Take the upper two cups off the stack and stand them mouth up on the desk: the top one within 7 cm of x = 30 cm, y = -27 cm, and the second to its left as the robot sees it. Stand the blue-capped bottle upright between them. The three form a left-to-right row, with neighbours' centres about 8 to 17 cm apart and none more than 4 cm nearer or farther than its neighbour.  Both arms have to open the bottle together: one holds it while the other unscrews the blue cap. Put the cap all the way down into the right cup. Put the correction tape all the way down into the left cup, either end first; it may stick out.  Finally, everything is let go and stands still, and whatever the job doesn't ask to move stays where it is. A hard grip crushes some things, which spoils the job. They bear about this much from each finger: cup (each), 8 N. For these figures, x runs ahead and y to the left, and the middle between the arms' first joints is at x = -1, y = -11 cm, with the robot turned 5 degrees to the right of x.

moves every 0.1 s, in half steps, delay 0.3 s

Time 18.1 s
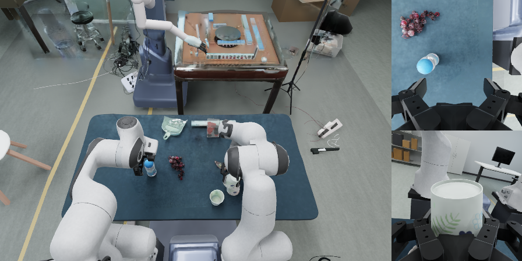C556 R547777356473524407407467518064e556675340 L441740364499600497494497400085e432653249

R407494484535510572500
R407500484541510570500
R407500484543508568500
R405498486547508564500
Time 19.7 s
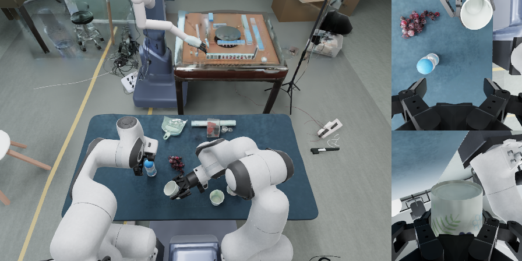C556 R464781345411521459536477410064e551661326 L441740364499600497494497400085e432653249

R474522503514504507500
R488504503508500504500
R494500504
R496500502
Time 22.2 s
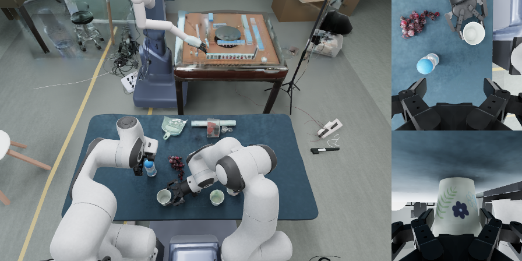C556 R461802346413536467535499406070e545668333 L440740364499600497494497400085e432653249

R512436505504498498500 L364452492502500498500
R506420508508496496500 L364454494
R489426530533486488500 L384460497
R472438545557476479500 L402468497500502500500
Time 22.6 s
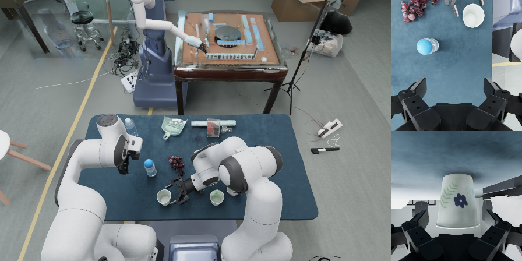C556 R466797348412536468534500406085e547664329 L422734364499600498495498400085e433654246

R453458554563470473500 L438480501
R452468550561466473500 L458486498
R463480554557460471500 L486494499
R461478558555458471500 L496498502
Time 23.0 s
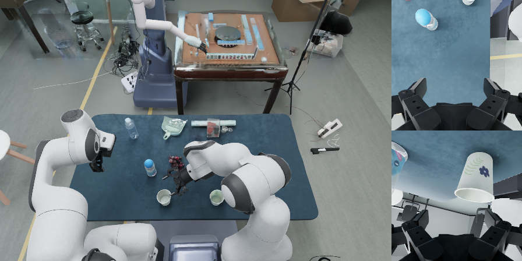C556 R462782356421554471548524415085e546654313 L399726363500600499494499400085e432653248

R457476556550454468500
R457480554548452466500
R461482558542448464500
R461480562538446464500
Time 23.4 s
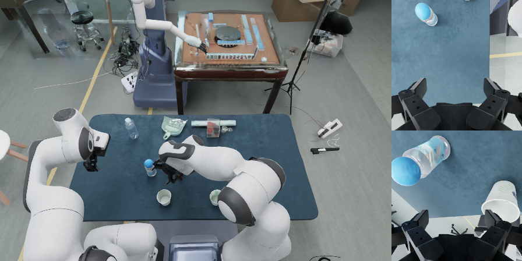C556 R453776367443579479576542450085e541653307 L396725363500600499494499400085e432653249

R459478560532444461500
R459478560528444461500
R464480548520454467500
R470482541515462471500
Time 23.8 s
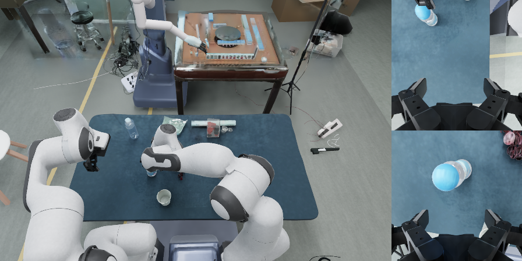C556 R445772378472595489596528499085e535656311 L396725363500600499494499400085e432653249

R483490527509474480500
R487494517505484488500
R496498508502494496500
R500498504
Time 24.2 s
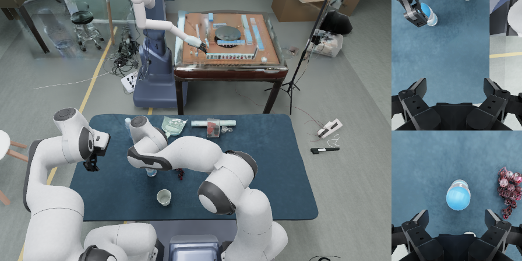C556 R438768387496600498594504533085e527662317 L396725363500600499494499400085e432653249

hold
hold
hold
R500514498500500500481
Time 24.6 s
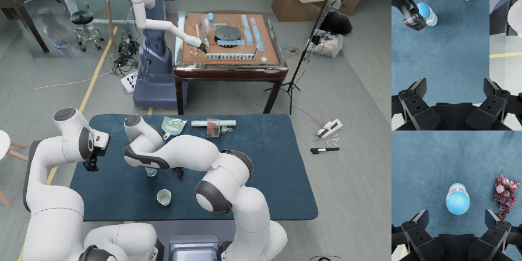C556 R437767389500600499593500538085e525664318 L396725363500600499494499400085e432653249

R502530498500500500481
R504554500500500500485
R502564502500500500494
R500550500
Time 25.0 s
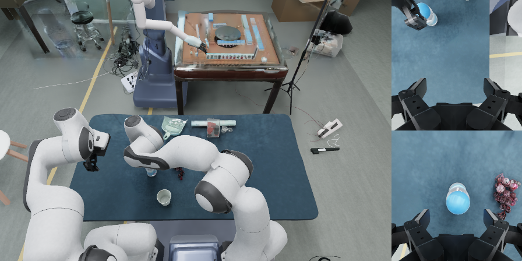C556 R437770388500600499593500538072e525665319 L396725363500600499494499400085e432653249

R500532500
R500510500
hold
hold
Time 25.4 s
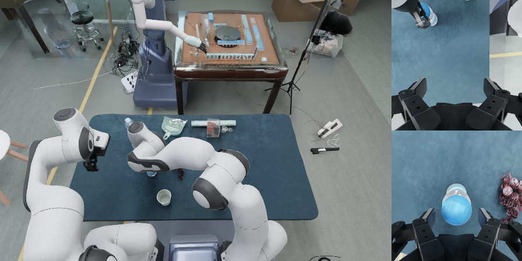C556 R438780388500600499593500538066e523668321 L396725363500600499494499400085e432653249

hold
R498500502500500500464 L500500500502500500487
R498500502500500500464 L500500500502500500487
R500500500500500500468 L500500500502500500490
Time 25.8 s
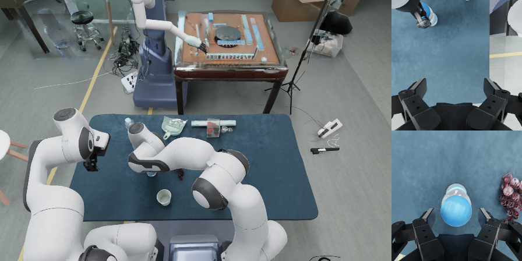C556 R438781388500600499593500538066e523668321 L396725363500600499494499400085e432653249

R500500500500500500478
R500500498500500500485
R500500498500500500485
R500500498500500500485
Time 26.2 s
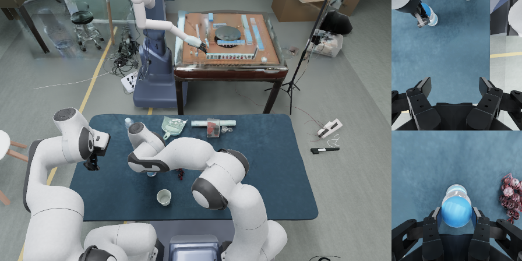C556 R438781389500600499593500538045e523668322 L396725363500600500494500400072e432653249

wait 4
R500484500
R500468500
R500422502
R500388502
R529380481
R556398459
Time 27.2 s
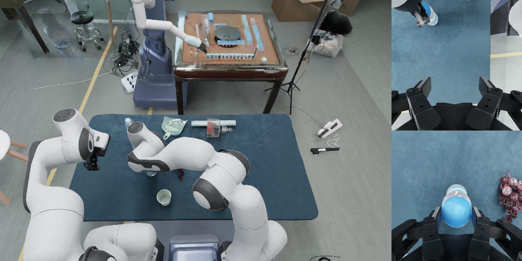C556 R438777388500600500593500538045e524666320 L396725363500600500494500400072e432653248

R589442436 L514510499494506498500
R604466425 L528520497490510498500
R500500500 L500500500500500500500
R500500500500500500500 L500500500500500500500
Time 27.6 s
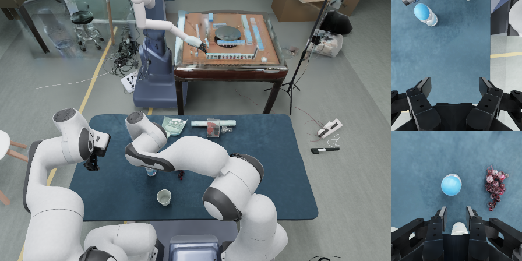C556 R445754383501600499593500537030e531657311 L396725363500600500493500400072e432653248

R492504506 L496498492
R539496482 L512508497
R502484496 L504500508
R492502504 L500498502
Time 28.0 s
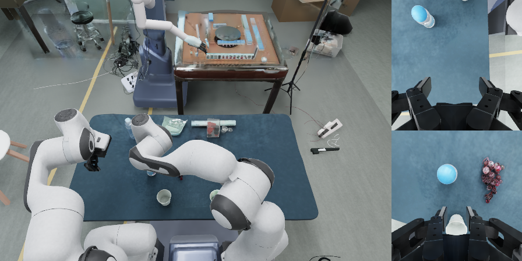C556 R453754377502600498593499537030e536653304 L398727361501600496490497401072e432653249

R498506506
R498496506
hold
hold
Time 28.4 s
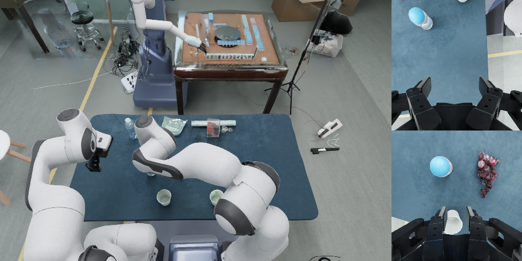C556 R454753377501600499593499537030e538651302 L398727362500600497490497401072e431653249

hold
hold
R490508508500500500540
R479516515502500502540
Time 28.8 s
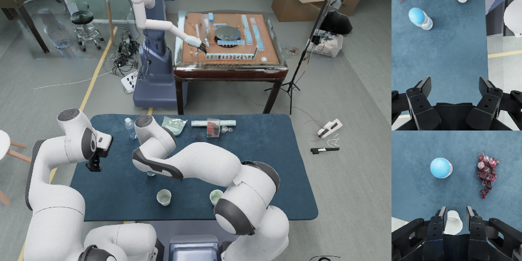C556 R454752377501600499593499537030e538651302 L398727362501600497490497401072e431652249

R454534534502500502540
R438546547502500502540
R436548549500500500534
R444540545502500500525
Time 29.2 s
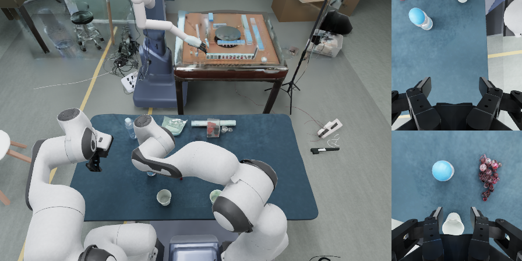C556 R451754379500600500593500538047e536653305 L398727362501600497490497401072e431652249

R467520528502500500515
R477510517502500502506
R492504508
R496502506
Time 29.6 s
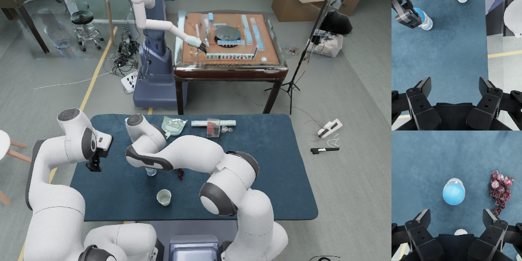C556 R438764388499600500592500538085e528661316 L398727362501600497490497401072e431652249

R500500502
hold
hold
R500516502500500500481
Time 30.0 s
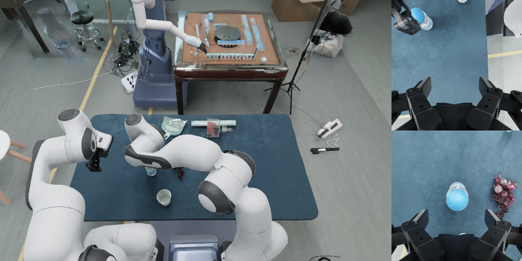C556 R437765389499600501592501538085e527663318 L398727362501600496490497401072e431652249

R498534500500500500481
R498560500500500500484
R498570502502500500494
R500554502
R498534502
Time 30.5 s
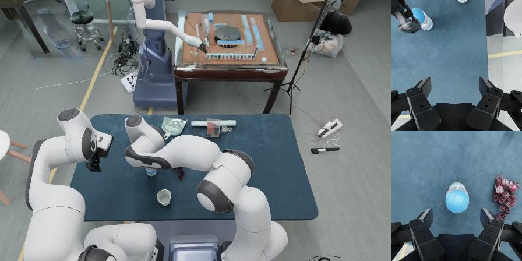C556 R437769389499600500592501538069e526664319 L398727362501600496490497401072e431652249

R500510500
hold
hold
hold
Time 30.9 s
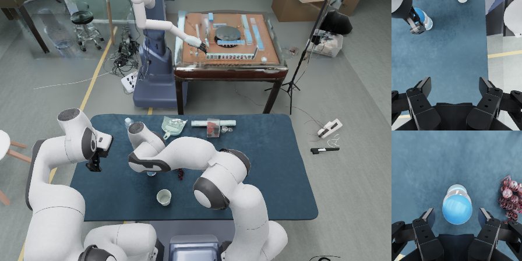C556 R437779389499600501592501539066e524667322 L398727362501600496490497401072e431652249

R500500500500502500464
R500500500500502500464
R500500500500500500468
R500500500500500500478
R500502498500500500487
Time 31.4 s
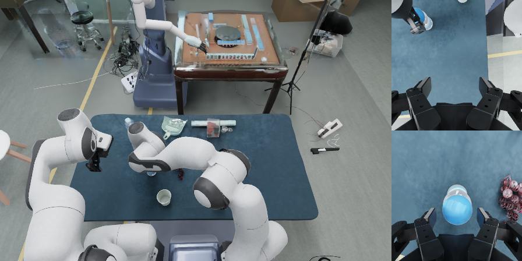C556 R437779389499600501593501538057e524667322 L398727362501600496490497401072e431652249

R498502498500500500488
R498502498500500500488
R500502498500500500488
hold
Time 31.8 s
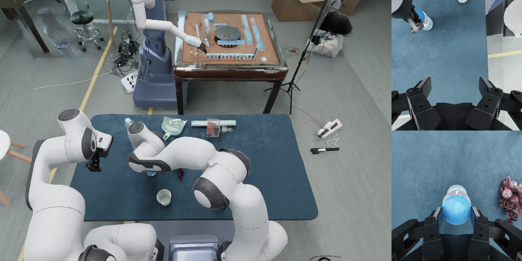C556 R437779389499600501592500538042e524667321 L398727362501600496490497401072e431652249

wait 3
R500486498
R500468498
R500420498
R502382498
R529374477
R558392459
R593438432 L514510499496506498500
R608464421 L528518499490510498500
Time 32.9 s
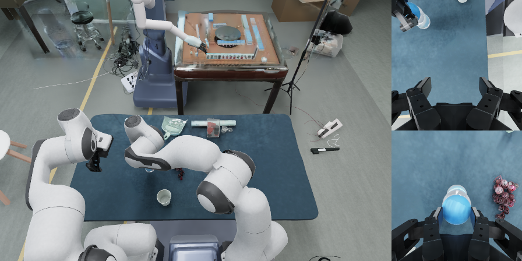C556 R438762389499600502593500538042e528662315 L398727362501600496490497401072e431652249

R614492413 L556538499482520495500
R610498415 L572550499476528491500
R608504415 L590562498473532487500
R610510417 L594566498471534485500
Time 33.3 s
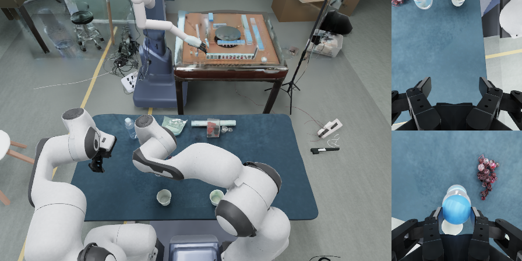C556 R456750375500600501593500538042e540650298 L402730361502600491484492402072e430651252

R606532423 L600566499469536483500
R600548427 L600564501469534481500
R571578445 L598564501471534477500
R548594462 L596564498471532475500
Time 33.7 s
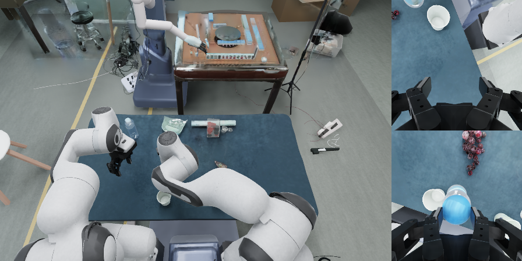C556 R479753358500600501593500538042e553645275 L422743360507595469459475413072e428647266

R519588487 L596564498471530473500
R508574496 L598562501471530471500
R498542504 L600564503473528469500
R498530502 L600564503473526469500
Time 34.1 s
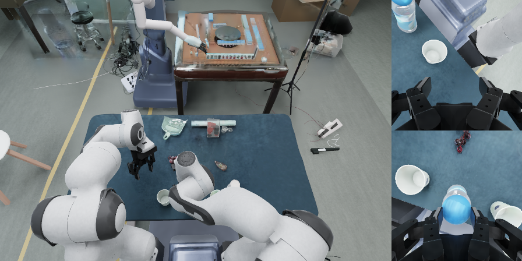C556 R494770347499600501593500538042e558646267 L443757359511584447434466433072e431646289

R500510504 L598564503474526465500
L598562503472524465500
L596560502474520465500
L594560502476520463500
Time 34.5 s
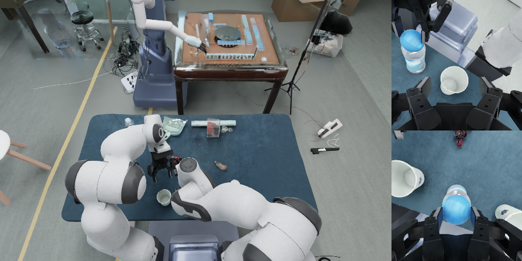C556 R494779346499600501592501538042e554645274 L464771358515568428414473456072e440651313

L574548503479514469500
L558536505483510477500
L536520506491506482500
L528514503493504486500
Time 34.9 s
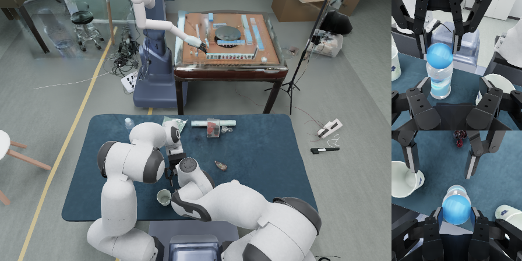C556 R494779346499600501592501538042e554645274 L484784358518548414404490474072e450665334

L514508503496502494500
L502502504
L498496504
L496496500
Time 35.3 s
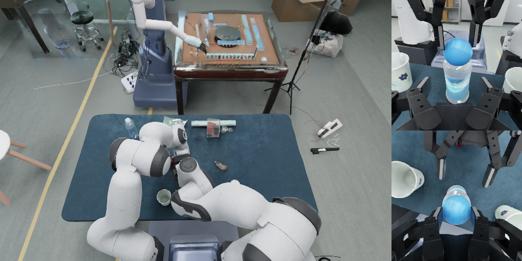C556 R494779347499600501592501538042e554645274 L492790358519539410402499479072e453674343

hold
hold
hold
hold
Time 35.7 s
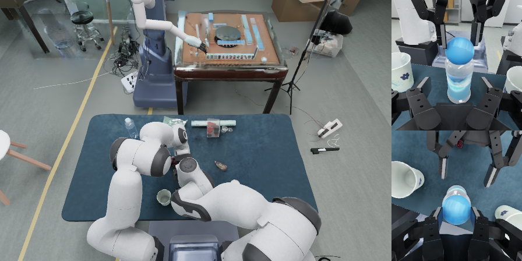C556 R494779347499600501592501538042e554645274 L492789358519539410402500479072e453675343

R500504500 L500510490
R500506500 L501520482
R500508500 L504538462
R502510498 L506550452
R502510498 L512542449
R502510496 L512524453
R502508496 L509506468
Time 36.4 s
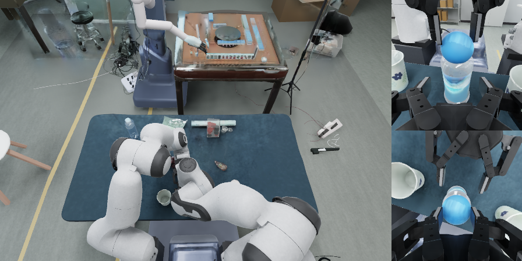C556 R494779347499600502592501538042e554645274 L492796351519539410402499480072e454675343

R502508496 L507502476
R502508496 L504502490
R502508496 L502502496
R502508496
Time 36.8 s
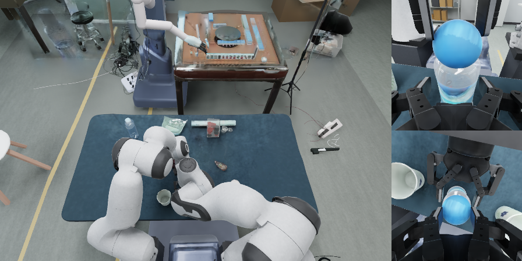C556 R494779347499600502592501538042e553645274 L494799344519539410402499480072e455674342

R502508496
R502508496
R502508496
R502508496
R502508496
R502508496
R502508496 L502500500500500500463
R502508496 L502500500500500500463
R502508496 L500500500500500500466
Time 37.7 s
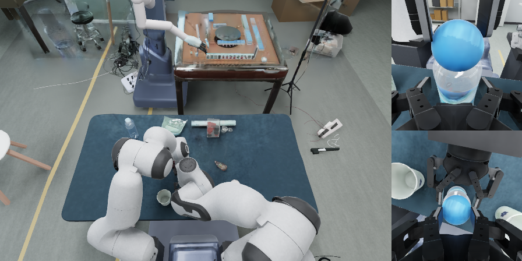C556 R494779347499600502592501538042e553645274 L494799343519539410402500479072e455674342

R502508496 L500500502500498500475
R502508496 L508500500500498498482
R502508496 L508502500500498498482
R502508496 L508502500500498498483
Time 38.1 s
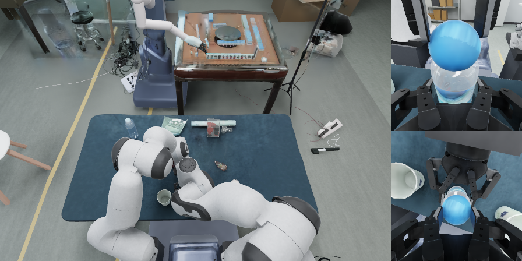C556 R494779347499600502592500538042e553645274 L494799343519539410402499479053e455674342

R502508496 L508502500
R502508496 L508502500
R502508496 L508502500
R502508496 L508502500
R502508496498478500490 L508502500
R502508496498456500490 L508502500
R502508496498428498490 L506502500
R502508494500406498490 L506502500
R500500500500500500490 L500500500
R500500500500500500490
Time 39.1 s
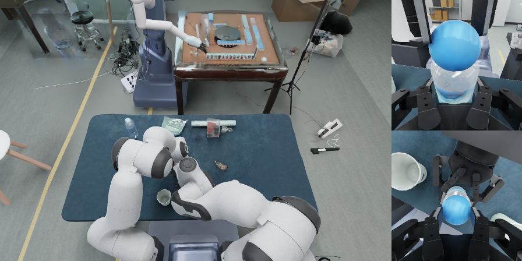C556 R494779347498600502581500559042e554645274 L494799343520539410402500479053e455674342

R500498498502488498490
R500496498500494500490
hold
hold
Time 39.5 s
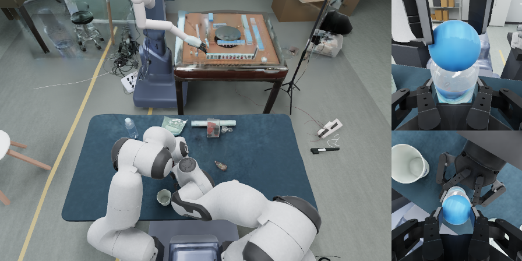C556 R494779347499600502576499565042e554645275 L494799344520539410402500479053e455674342

R500496498500476500490
R500496498500454500490
R500496498500424498490
R500494498500402498490
R500494500500396498490
